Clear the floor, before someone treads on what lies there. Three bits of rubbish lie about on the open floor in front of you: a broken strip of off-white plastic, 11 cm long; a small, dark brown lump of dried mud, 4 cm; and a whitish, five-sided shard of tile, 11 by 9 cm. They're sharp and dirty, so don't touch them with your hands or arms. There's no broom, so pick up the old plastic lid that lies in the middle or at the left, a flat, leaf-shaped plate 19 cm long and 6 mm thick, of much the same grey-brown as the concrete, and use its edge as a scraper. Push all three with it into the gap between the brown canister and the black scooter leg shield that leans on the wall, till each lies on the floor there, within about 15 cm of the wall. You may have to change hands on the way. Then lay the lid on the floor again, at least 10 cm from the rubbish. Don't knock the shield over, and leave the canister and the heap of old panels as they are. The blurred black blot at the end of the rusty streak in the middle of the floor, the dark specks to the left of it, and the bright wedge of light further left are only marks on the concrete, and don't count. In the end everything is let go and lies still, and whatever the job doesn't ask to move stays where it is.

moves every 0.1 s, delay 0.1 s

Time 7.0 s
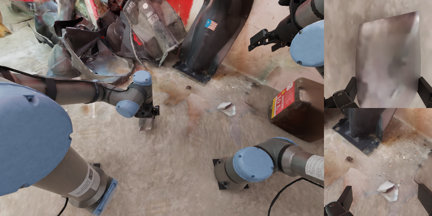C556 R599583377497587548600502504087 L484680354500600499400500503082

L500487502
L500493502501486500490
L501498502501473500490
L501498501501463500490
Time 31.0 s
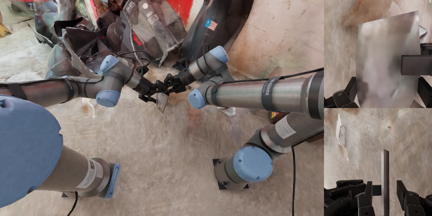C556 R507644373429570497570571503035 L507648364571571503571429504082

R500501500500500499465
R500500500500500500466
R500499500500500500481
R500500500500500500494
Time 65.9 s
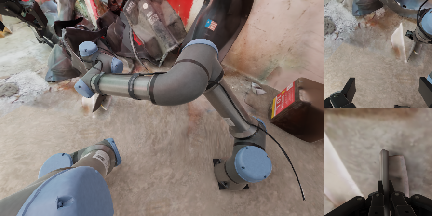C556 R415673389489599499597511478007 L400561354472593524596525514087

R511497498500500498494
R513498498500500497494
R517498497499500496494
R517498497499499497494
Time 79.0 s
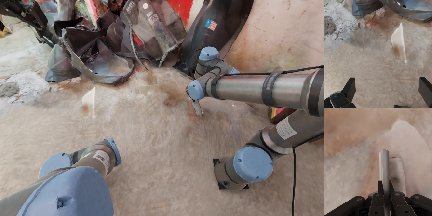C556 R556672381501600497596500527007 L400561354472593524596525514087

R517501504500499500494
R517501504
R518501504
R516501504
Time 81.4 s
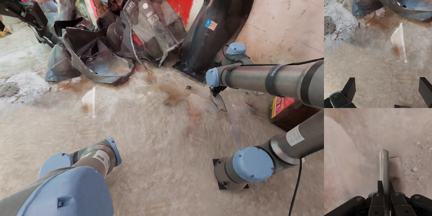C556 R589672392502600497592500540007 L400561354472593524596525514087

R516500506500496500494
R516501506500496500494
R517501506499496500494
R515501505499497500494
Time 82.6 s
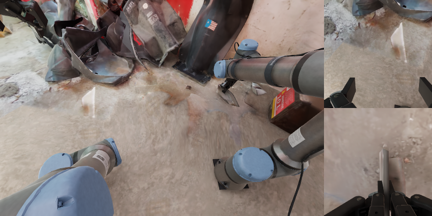C556 R606672399502600497583500555007 L400561354472593524596525514087

R512501506500495500494
R513501508500495500494
R515501509500494500494
R515501509499494500494
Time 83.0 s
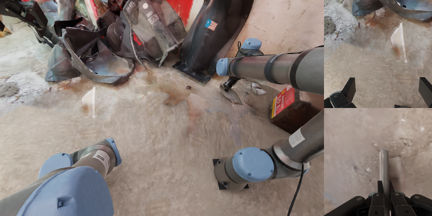C556 R610672402502600498579500561007 L400561354472593524596525514087

R515501509499494500494
R514501509500494500494
R514501509500494500494
R512501508500496500494
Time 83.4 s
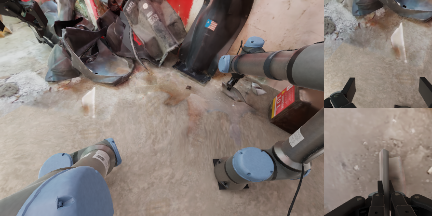C556 R615672405502600497574500567007 L400561354472593524596525514087

R511501508500496499494
R511501509500496499494
R513500511500495500494
R514501511500496500494
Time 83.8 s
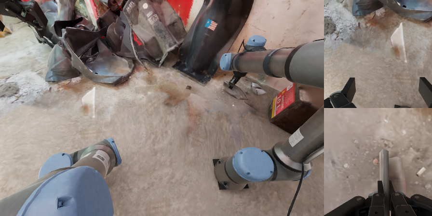C556 R619672409503600498570500571007 L400561354472593524596525514087

R513501511500496500494
R513501511500496500494
R513501511499496500494
R512501509499496500494
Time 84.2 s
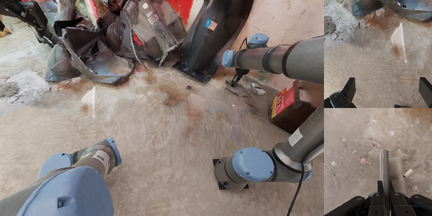C556 R623672413503600498567500575007 L400561354472593524596525514087

R511501511500497500494
R512501511500497500494
R512502512500497500494
R512501512499497500494
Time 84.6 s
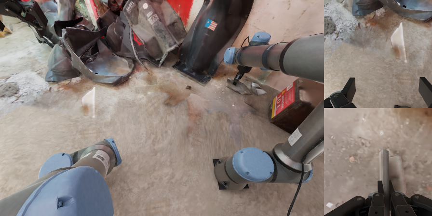C556 R627672417502600498563500577007 L400561354472593524596525514087

R512501512500497500494
R512501512
R511502512500498500494
R511501512500498500494
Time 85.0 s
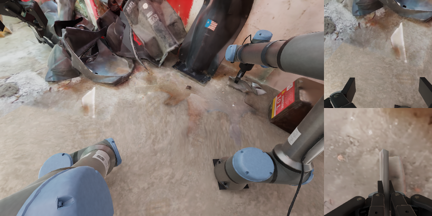C556 R631672422502600498561500579007 L400561354472593524596525514087

R511501511500497499494
R511501511501498498494
R511502512502498498494
R511502513503499498494
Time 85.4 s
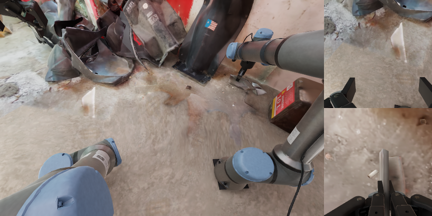C556 R634672426504600499558499581007 L400561354472593524596525514087

R511501513503498498494
R511501514502499498494
R512501513502498498494
R509501510
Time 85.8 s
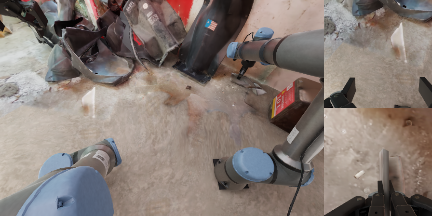C556 R638672431506600503557494582007 L400561354472593524596525514087

R508501509503499498494
R509502511504500497494
R511502513506499496494
R511503513505499496494
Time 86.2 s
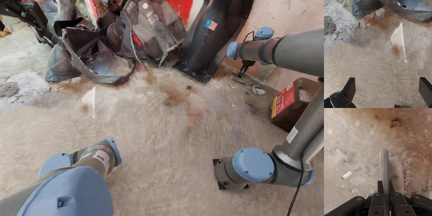C556 R641672435509599507556489582007 L400561354472593524596525514087

R511503512505499496494
R511503513505499496494
R509502509504499497494
R504502502
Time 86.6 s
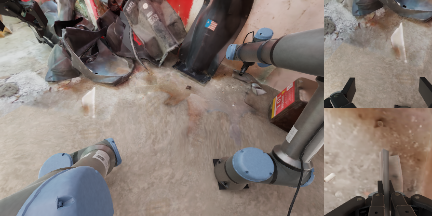C556 R644672440513598514554481582007 L400561354472593524596525514087

R501502497
R499496495
R498488496
R498484496
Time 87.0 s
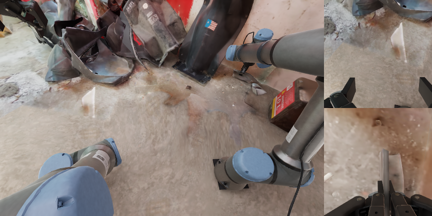C556 R645671440514598515553480582007 L400561354472593524596525514087

R498484496
R498484497
R498483496
R498483497
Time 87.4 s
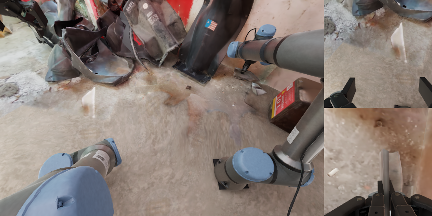C556 R644666439514598515553480582007 L400561354472593524596525514087

R498483497
R499489498
R500495499
hold
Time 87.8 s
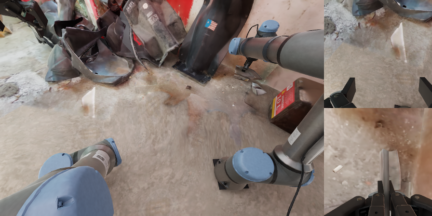C556 R643661438514598515553480582007 L400561354472593524596525514087

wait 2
R499499498501501500494
R494496495501503501494
R486494490502506502494
R477491484503509503494
R470490477504513504494
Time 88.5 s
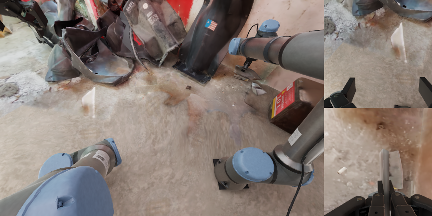C556 R640659435513598516557479579007 L400561354472593524596525514087

R466488472504515506494
R463488468504517507494
R460489463505518508494
R459490459505520508494
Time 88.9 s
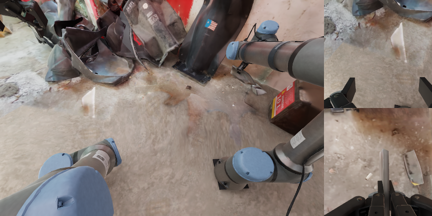C556 R628655425510598519573480565007 L400561354472593524596525514087

R460493455505521509494
R461495454504521509494
R463498452503521510494
R466500452503521510494
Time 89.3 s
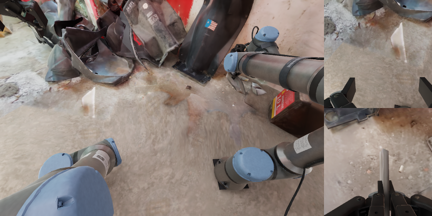C556 R613652409505597523589486543007 L400561354472593524596525514087

R470504452502521510494
R473506454502519510494
R477508457501517510494
R481508461501516509494
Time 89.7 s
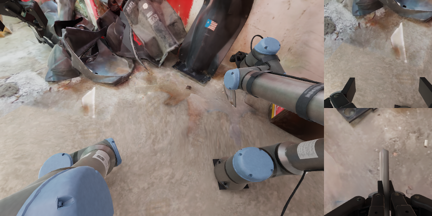C556 R603654392498597525598497518007 L400561354472593524596525514087

R484509467500514507494
R488508473500512506494
R491507480500508504494
R495504487500505503494
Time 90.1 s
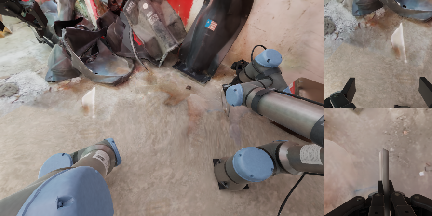C556 R597656380494596526600506501007 L400561354472593524596525514087

R497502495
hold
hold
hold
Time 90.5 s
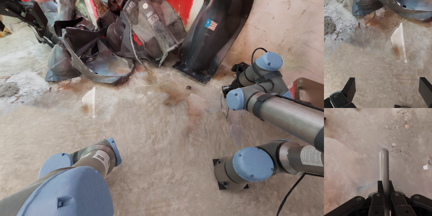C556 R596657378493596526600508498007 L400561354472593524596525514087

hold
R499501502500501501494
R493500508500504502494
R485498517500508504494
R475496528499512506494
R468496536499515509494
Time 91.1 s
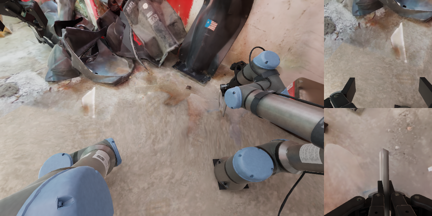C556 R593657382492596527599511491007 L400561354472593524596525514087

R461497541498518510494
R456499544498520511494
R451502546497521512494
R449505546496521513494
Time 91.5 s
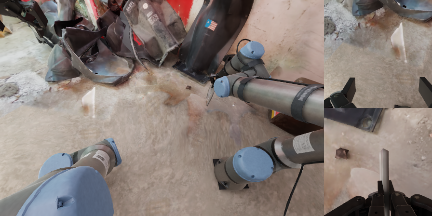C556 R579656397486595527592523469007 L400561354472593524596525514087

R447508545496521512494
R447510542495520512494
R449512537495519511494
R455513532495517510494
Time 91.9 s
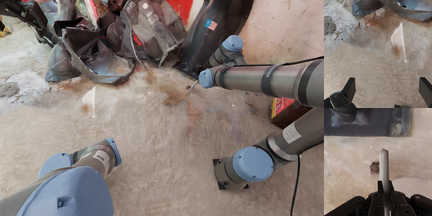C556 R560659413478594527576534444007 L400561354472593524596525514087

R462512525496514508494
R470510519497510506494
R481506511498506504494
R491503505499503501494
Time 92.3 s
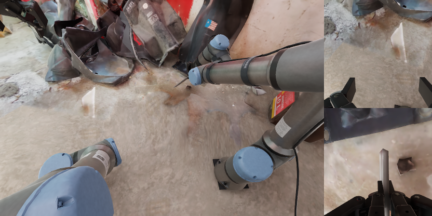C556 R547663421473593526562537431007 L400561354472593524596525514087

R497500501
hold
hold
hold
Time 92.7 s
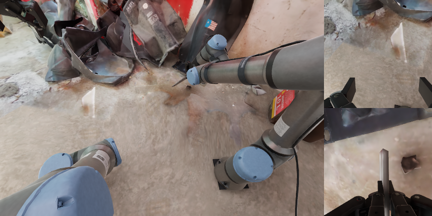C556 R546664422473593526561537430007 L400561354472593524596525514087

hold
R501505500
R503511499
R505517498
R505518498500501500494
R505517498
R505517498
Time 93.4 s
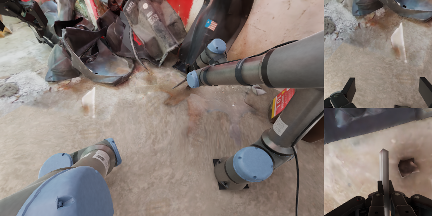C556 R547669422473593526560537430007 L400561354472593524596525514087

R505516498
R507510494
R510504490
R512501486
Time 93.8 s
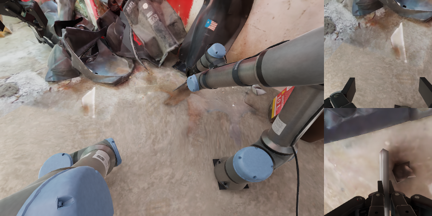C556 R549673420474593526560537429007 L400561354472593524596525514087

R511500487
R511500487
R511500487
R512500487
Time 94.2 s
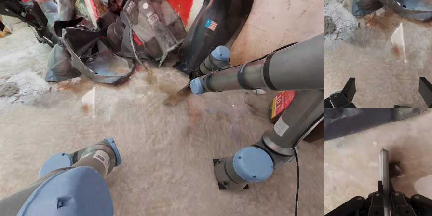C556 R552673416474593526560537429007 L400561354472593524596525514087

R511500488
R511499488
R511500487
R511500487500499500494
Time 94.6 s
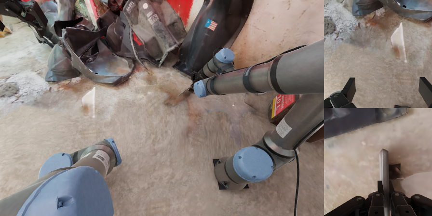C556 R556673411474593526560537429007 L400561354472593524596525514087

R511500487
R511500487500498500494
R511500487
R511500487500498501494
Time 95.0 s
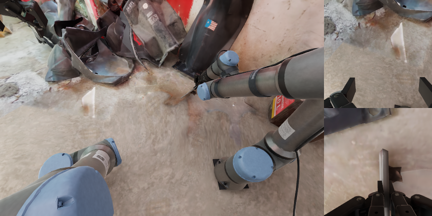C556 R560673407473593526561537430007 L400561354472593524596525514087

R508501490
R509500491500494500494
R510500491500490500494
R514500488500486500494
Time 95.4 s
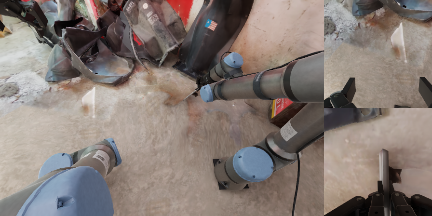C556 R563673403472593525564538433007 L400561354472593524596525514087

R509500492500490500494
R510501492500490500494
R511501492499489500494
R515501490499486500494
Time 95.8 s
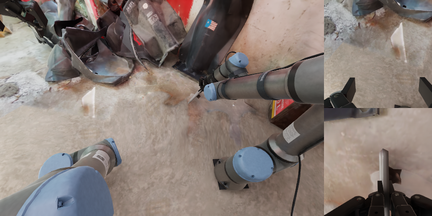C556 R567673400468593520573538443007 L400561354472593524596525514087

R510499493500490500493
R510499494501491500493
R512499494500490500494
R516501492500486500494
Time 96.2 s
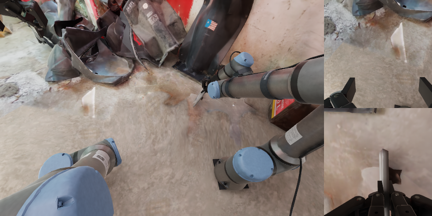C556 R571673397466593516580537454007 L400561354472593524596525514087

R511500495500490500494
R511500496500490500494
R513500496499490500494
R517500495500486500493
